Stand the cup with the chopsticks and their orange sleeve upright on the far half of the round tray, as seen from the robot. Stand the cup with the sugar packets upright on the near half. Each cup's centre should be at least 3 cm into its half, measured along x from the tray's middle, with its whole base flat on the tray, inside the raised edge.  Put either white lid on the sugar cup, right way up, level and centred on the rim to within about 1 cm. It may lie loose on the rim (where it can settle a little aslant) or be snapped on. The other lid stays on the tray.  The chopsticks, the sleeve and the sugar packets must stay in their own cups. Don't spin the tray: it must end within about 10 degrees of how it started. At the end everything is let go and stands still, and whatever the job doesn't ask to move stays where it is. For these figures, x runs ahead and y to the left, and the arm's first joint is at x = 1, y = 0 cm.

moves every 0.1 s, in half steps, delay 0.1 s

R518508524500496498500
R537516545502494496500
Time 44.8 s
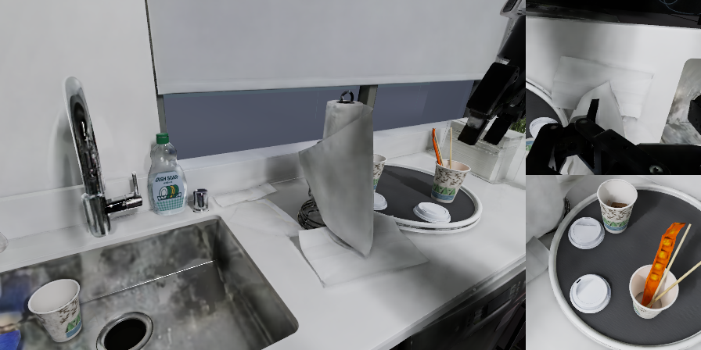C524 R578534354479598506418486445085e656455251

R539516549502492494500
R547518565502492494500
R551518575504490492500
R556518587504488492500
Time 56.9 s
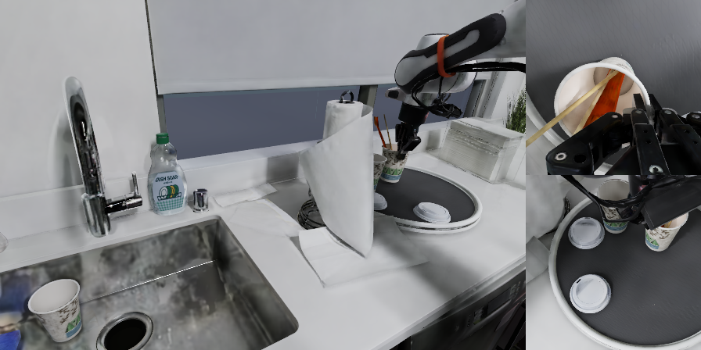C524 R608579466500599511498511401006e625487342

R494516522
R494514522
R494516522
R494514520
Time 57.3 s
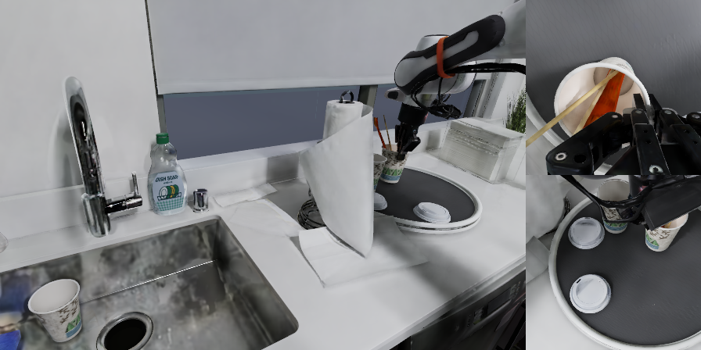C524 R608579467500599511498511401006e625488343

R496514516502500502533
R496510510502500502533
R498504504500500500530
R498500500500500500521
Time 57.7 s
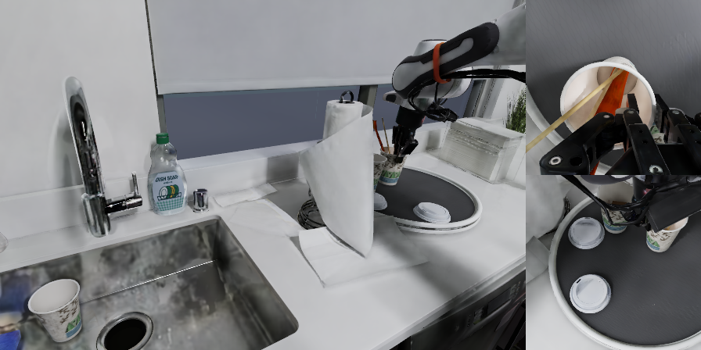C524 R607582469499599512498512401027e625491345

R498496498500500500511
R500496496
R500496496
R500496494
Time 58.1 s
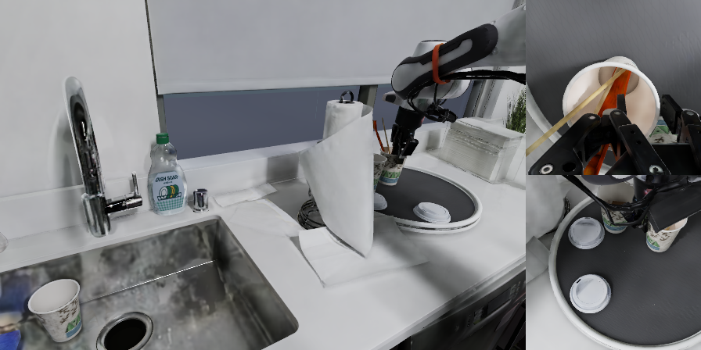C524 R607582469499599513498513401038e625491345

R500496494
R500496494
R500496494
R500496494
R500496494
R500496494
R500498494
R500498494
R500500494
R500502494
R502502494
R502502494
R502500496
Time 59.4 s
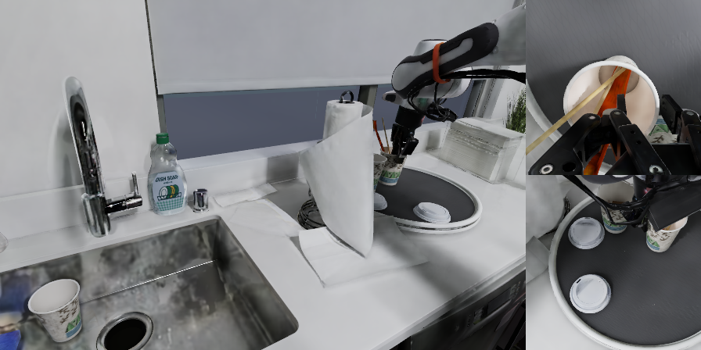C524 R607581469499599513498513401038e625491345

R500500496
hold
hold
hold
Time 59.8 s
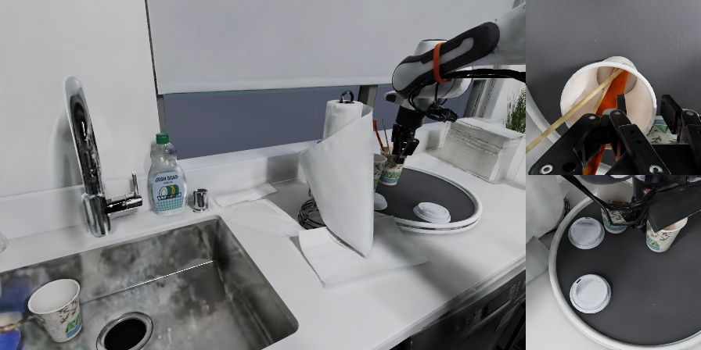C524 R607581468499599512498512401038e625490344

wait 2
R500466498
R500432494500498500500
R477410466500492502500
R453400443498486502500
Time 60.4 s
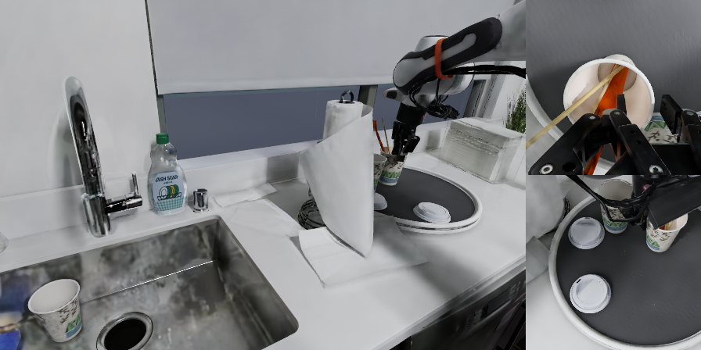C524 R607575468498599513498513401038e625487342

R435426427498484502500
R428456419498484500500
R439482425498486500500
R455496439500488498500
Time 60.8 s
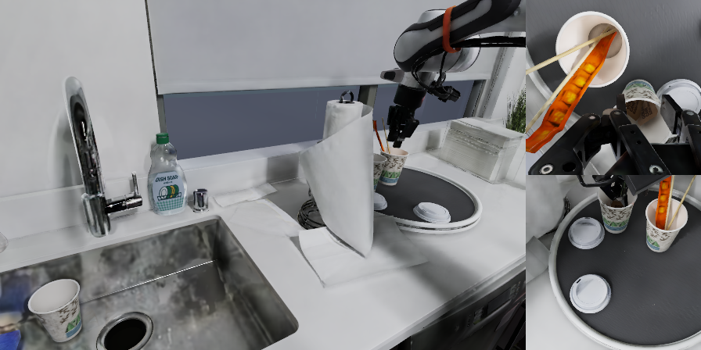C524 R595565458495599511505511401038e624479336

R469506457502492498500
R479508470504494498500
R486508480504494496500
R490508488504494496500
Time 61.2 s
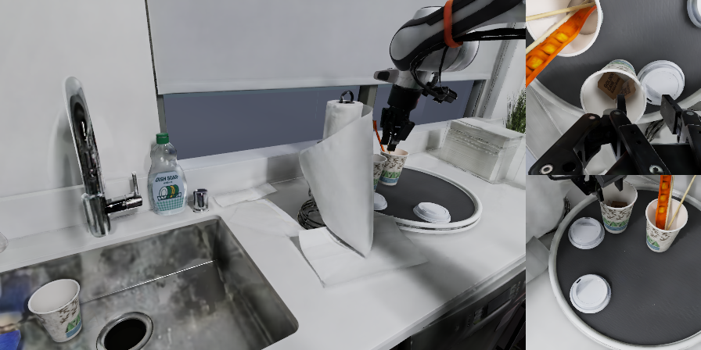C524 R589566451493599510509510401038e622474331

R492504494504496496500
R492504498504496498500
R492502500506496498500
R492502500506496498500
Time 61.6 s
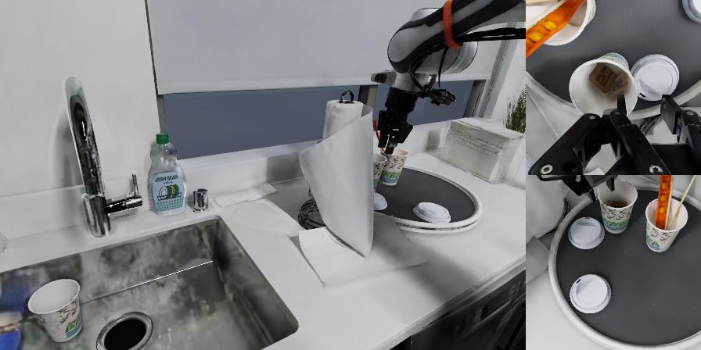C524 R586567449493599509511510401038e622473330

R494502500506496498500
R498500504506498496500
R502500506504498496500
R506498510504498496500
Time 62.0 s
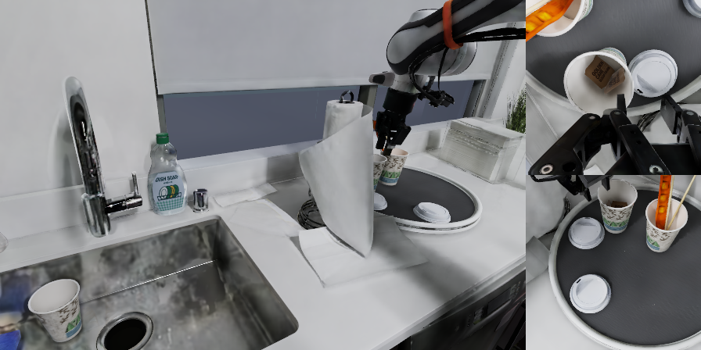C524 R585567447493599509512510401038e622473329

R506498512504498496500
R508498512504500496500
R508498512504500496500
R506498512
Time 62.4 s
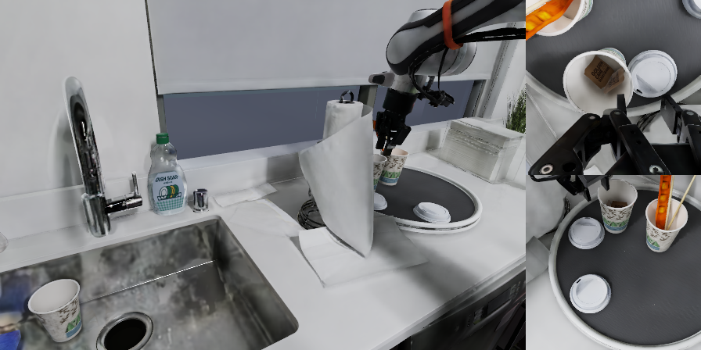C524 R585567447494599510512511401038e622473329

R504498510
R502498508
R500500506
R500500504
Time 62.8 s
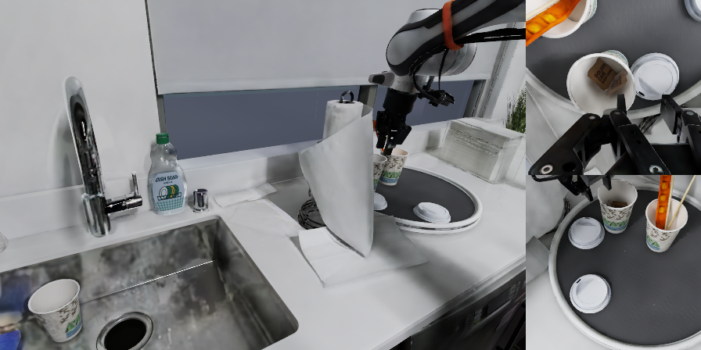C524 R585567448494599511513512402038e622473329

R500500504
hold
hold
hold
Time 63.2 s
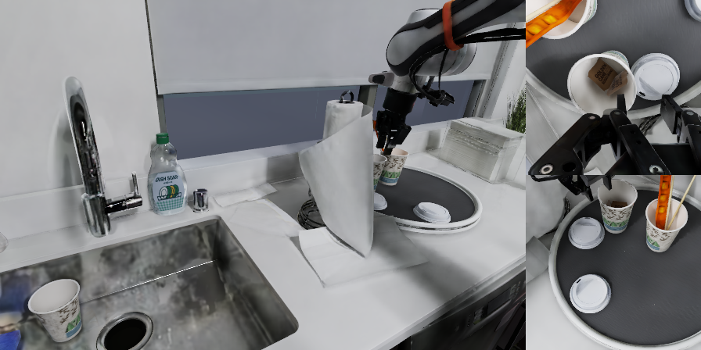C524 R586567448495599511512512401038e622473329

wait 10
R498526504
R498544508
R496556510
R496548510
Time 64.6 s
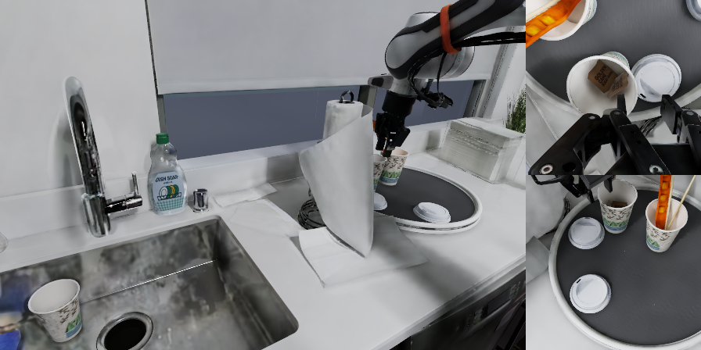C524 R586571449495599511512511401038e621474331

R496540510
R494530508
R494524508
R494520506
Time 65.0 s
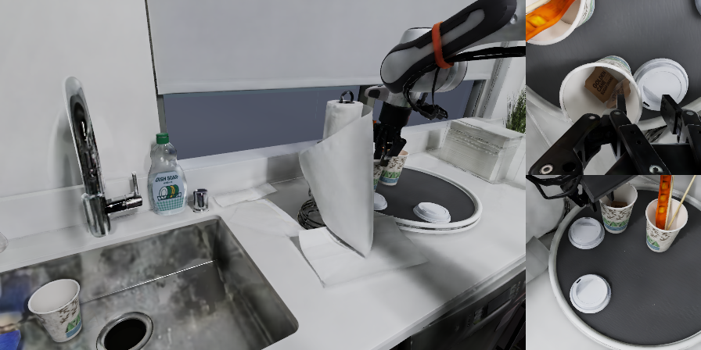C524 R585577450495599510512511401038e620477333

R494520506
R494518504
R494518504
R494516504
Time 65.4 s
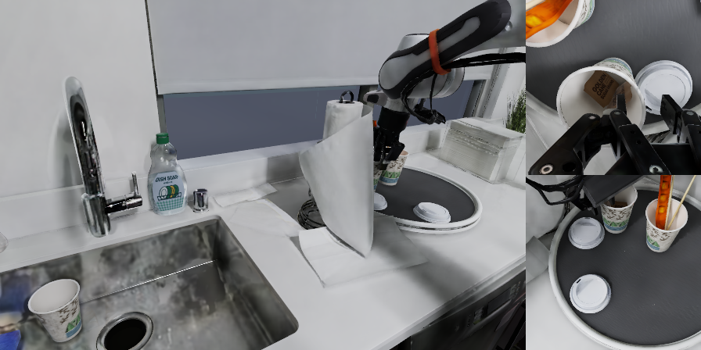C524 R585580450496599511512511401038e620478334

R494512504
R494506502
R494502502
R494498502
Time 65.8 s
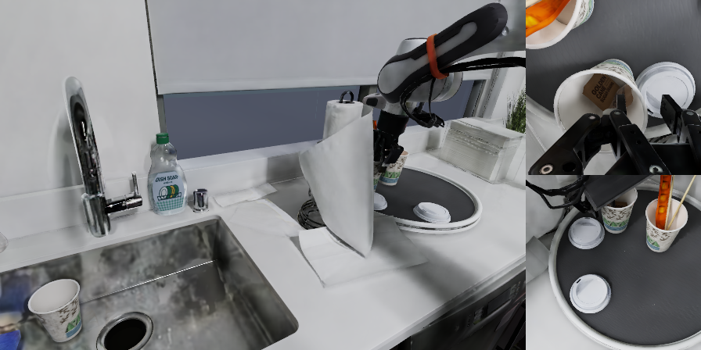C524 R585582450496599510512511401038e620479334

R494498502
R494498502
R494500500
R494500500
R496500498500498502463
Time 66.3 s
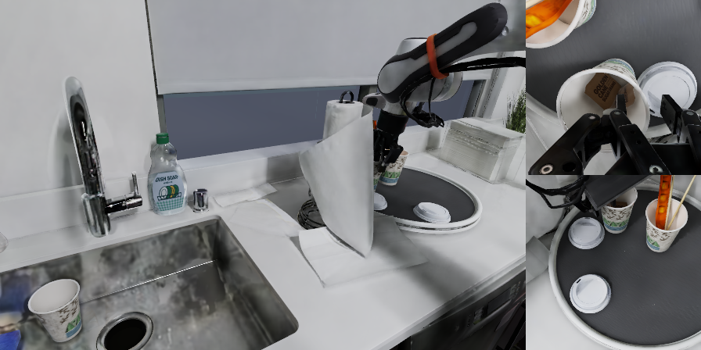C524 R585581451495599511512512401038e620479334

R496500498500498502463
R498500498500498502466
R500500498500500502476
R502500498500500502486
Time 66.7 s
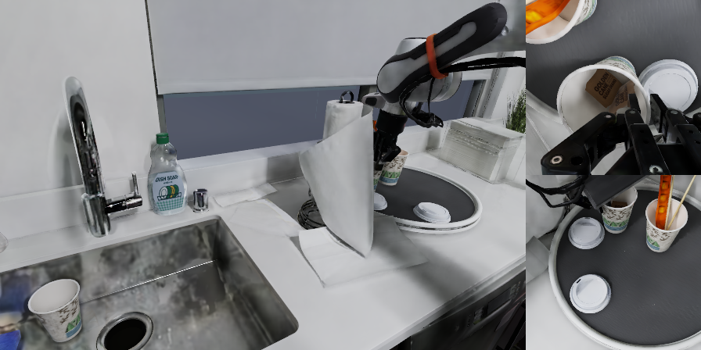C524 R584581451495599512512512401007e620479334

R502500498500500502494
R502500496500500502495
R500500496500498502495
R500500496
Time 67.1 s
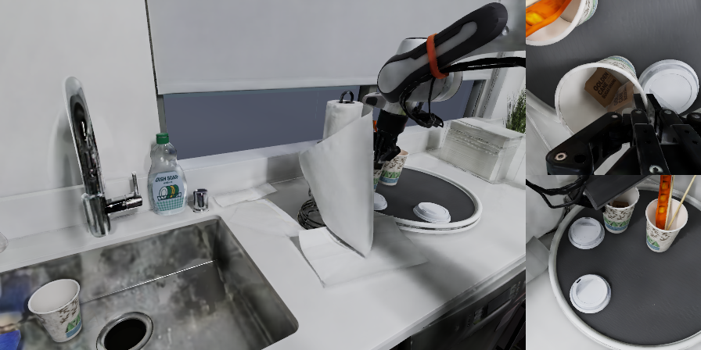C524 R585581451494599512512512401006e620479335

R500500496
R500500494
R500500494
R500500494
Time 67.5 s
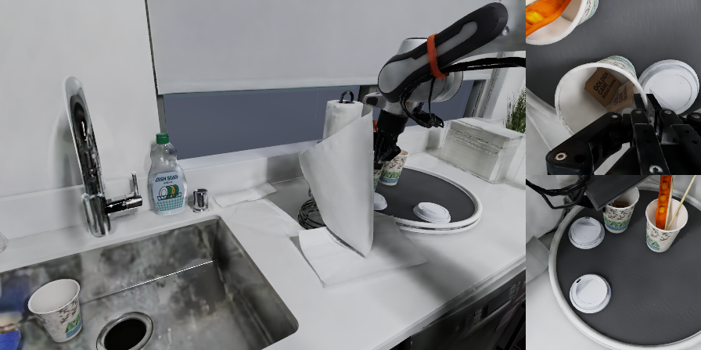C524 R585581451494599512512512402006e620479335

R500500494
R500500494
R500500494
R500500494
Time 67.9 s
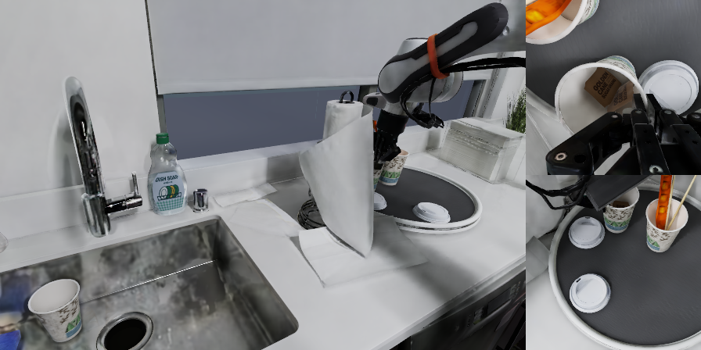C524 R585581451494599512513513402006e620479334

R500500494
R500498496
hold
hold
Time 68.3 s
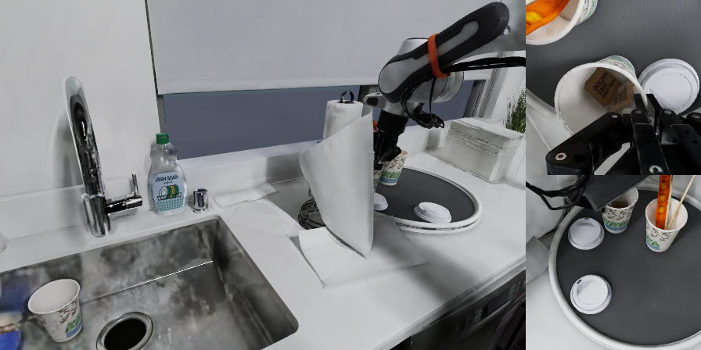C524 R585581451494599512513513402006e620478334

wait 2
R502480500
R502462500
R502444500
R502432500
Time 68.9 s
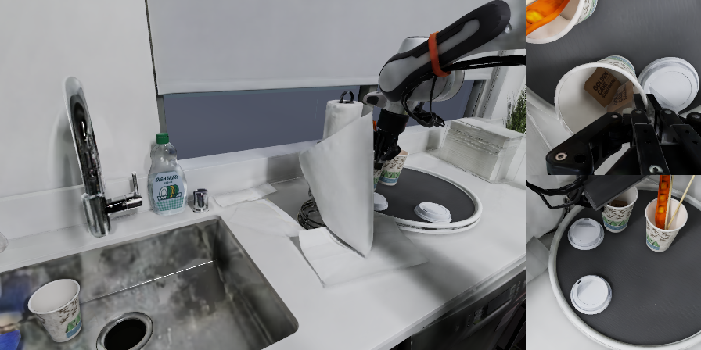C524 R584579450493599512513513402006e621477333

R524436484498514498495
R547446467498526498495
R555462463500530498495
R575476457500536496495
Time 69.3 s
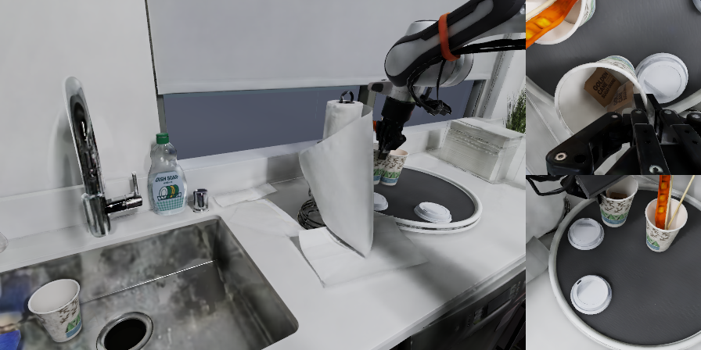C524 R587571447494599512506512401006e622473329

R587482456500540496495
R587486462502540498495
R596490476504542498495
R600492486504544498495
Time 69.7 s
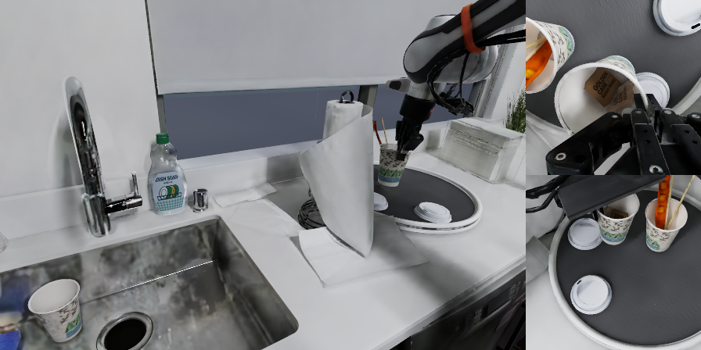C524 R597570442496599511491510401006e625468324

R596494494504542498495
R596498510504542498495
R594500524504542498495
R587502532504540498495
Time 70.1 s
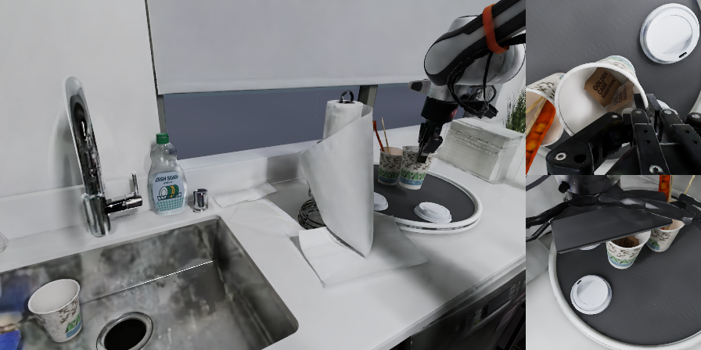C524 R613571440499599511470510405006e629465322

R577512543504540498495
R563520549504538498495
R549528553504534496495
R539528555504530496495
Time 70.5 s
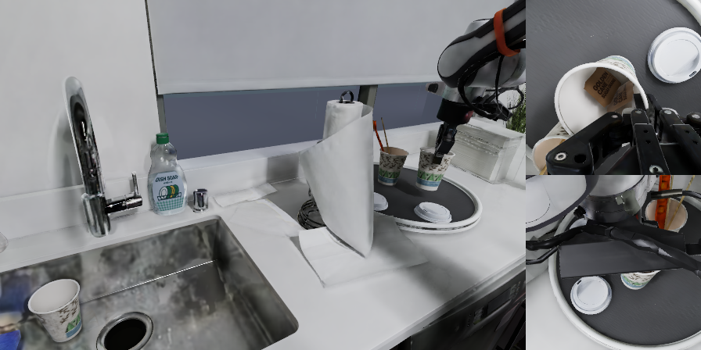C524 R623573442500599511454510412006e630466323

R525520552504522496495
R515518548506514496495
R509518544506508496495
R507518540506506496495
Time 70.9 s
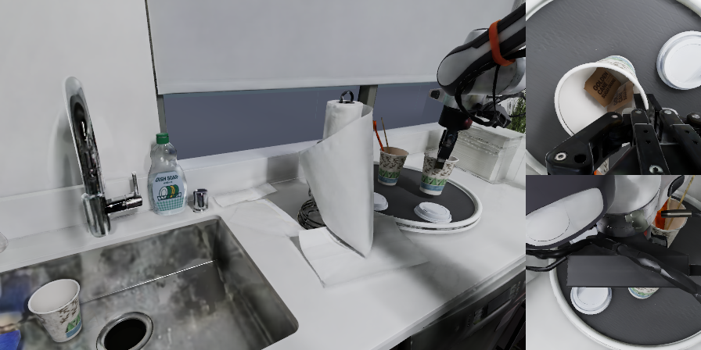C524 R626576444501599511449510415006e630468326

R507518536504506498495
R507518534504506498495
R507518534504506498495
R507514534504504496495
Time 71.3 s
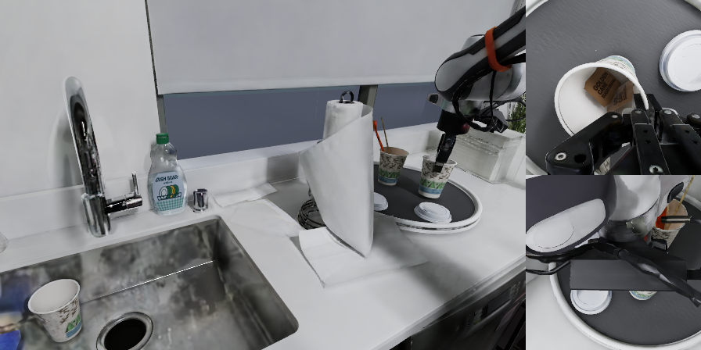C524 R626580444501599511448510415006e630469327

R507508534504504496495
R507504534504504496495
R507500534506504496495
R507498534506504496495
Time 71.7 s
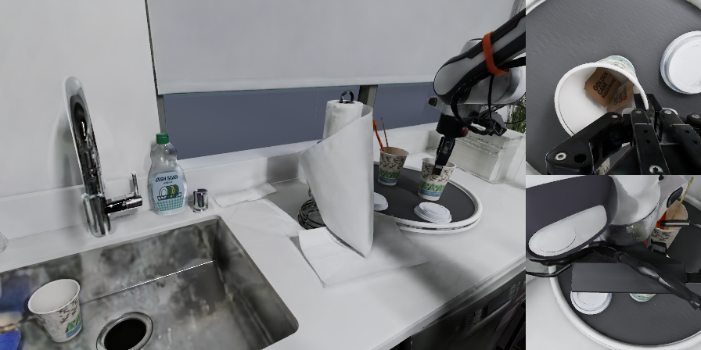C524 R626581444501599510448510415006e629470328

R507498534506504496495
R507498528504504496495
R506502522502502496533
R504506514500502498533
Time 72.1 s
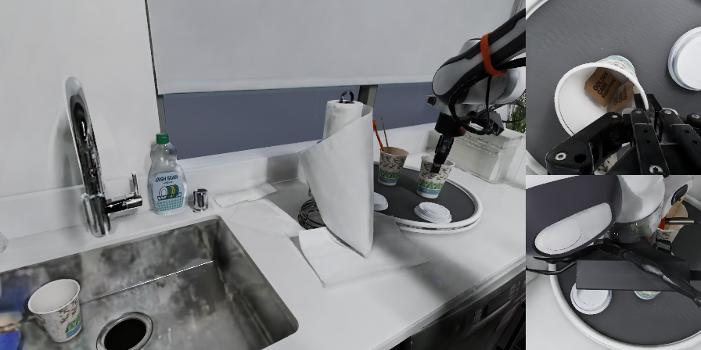C524 R626581448502599513447512416009e629471329

R502504506500500498530
R502502500500500498520
R500500496500500498511
R500498494
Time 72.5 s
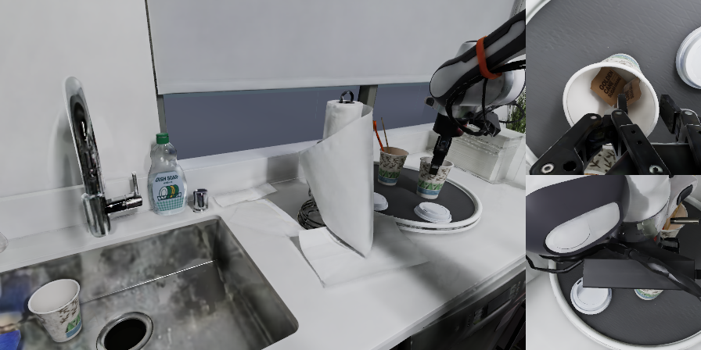C524 R626582449502599513446512417038e629472330

R500498494
R500498494
R500498494
R500498494
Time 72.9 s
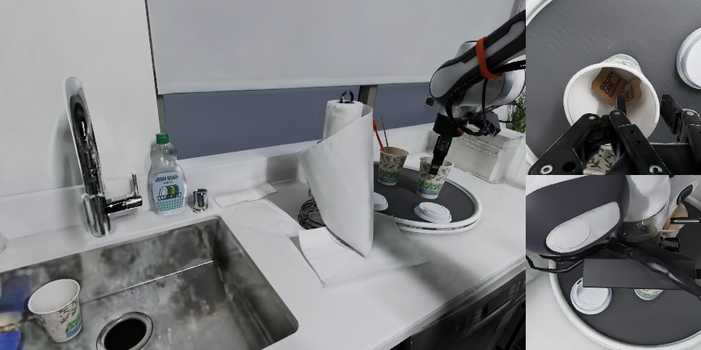C524 R627582449503599513446512417038e629472330

R500498494
R500498494
R500498494
R500498494
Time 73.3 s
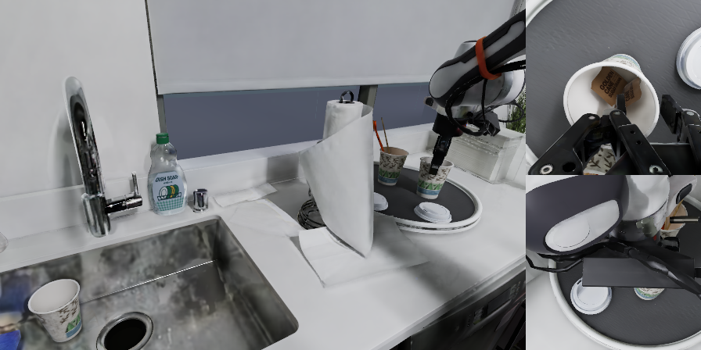C524 R626582449503599513446513417038e629472330

R500498494
R500498494
R500498494
R500498494
R500498494
R500498496
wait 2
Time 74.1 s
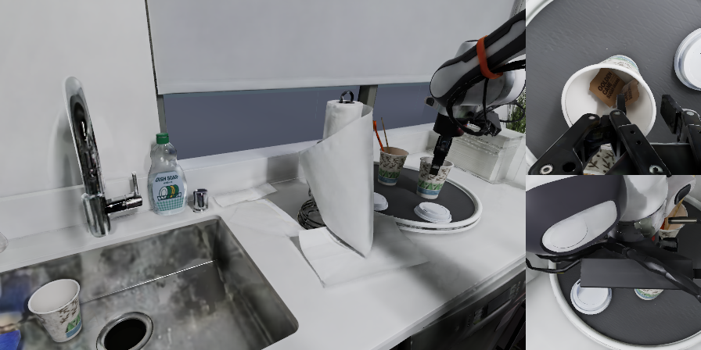C524 R626581448503599513446512417038e629471330

hold
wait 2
R500470498500502500500
R498440494498504500500
R493430466496514502500
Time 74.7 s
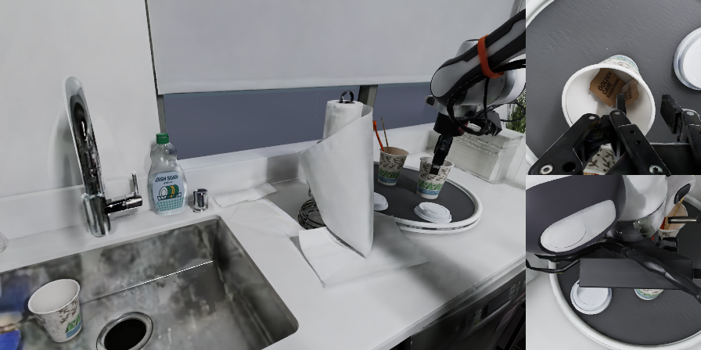C524 R626579448503599514446513417038e629470328

R491430438490526504500
R491448432490526504500
R484484418488528504515
R480516412488528504515
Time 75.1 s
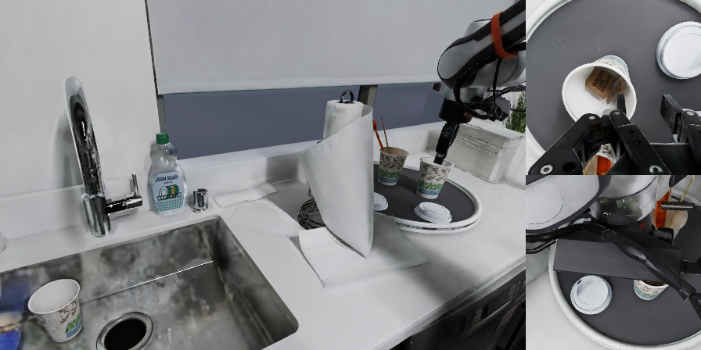C524 R625570442503599511436510424041e629466323

R478538408488528504512
R478558418488530504519
R479564436492530504516
R483562452494526504512
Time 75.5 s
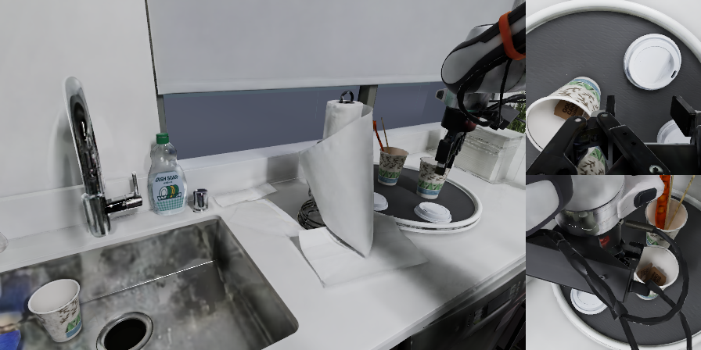C524 R621578430502600504425505434066e629463319

R485552466496522504500
R488544480496520504515
R490538492496516504516
R490534500498514504512
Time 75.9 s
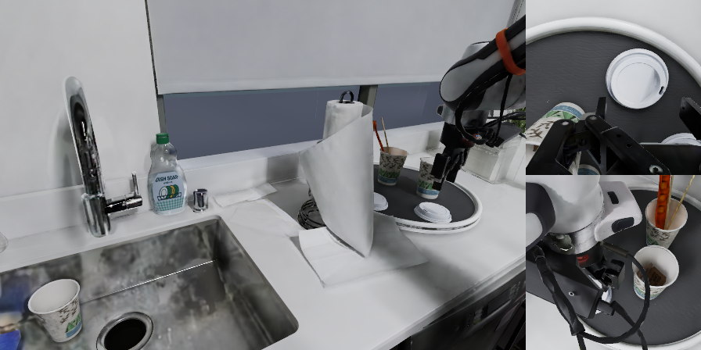C524 R620585424503600502419503441081e628463318

R492532506498512504500
R492532508498510504500
R490530510498510504500
R490530510498510504500
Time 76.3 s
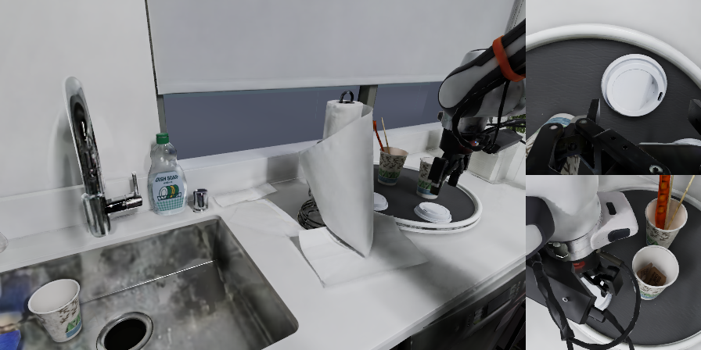C524 R620588423502600501417502445084e628464319

R490528512498510504500
R492526512498508504500
R492520512498506504500
R492514514
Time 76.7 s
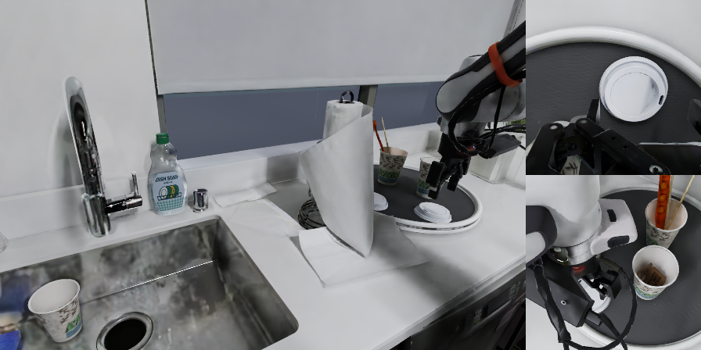C524 R620591423502600500415502447084e627464320

R492510514
R492508516
R492508516
R492508516
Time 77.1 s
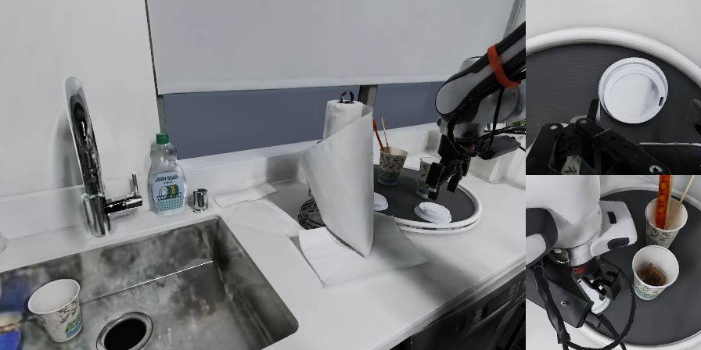C524 R620591422501600500415501448084e627465321

R494506516
R496506514
R498504512
R500502508
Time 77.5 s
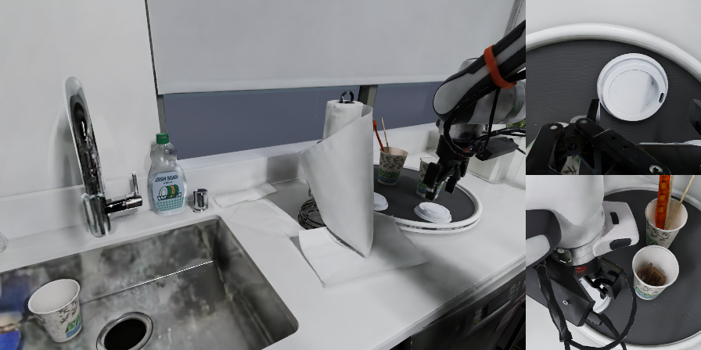C524 R619592424500600500414500449084e627466322

hold
hold
R502496496
R502496494
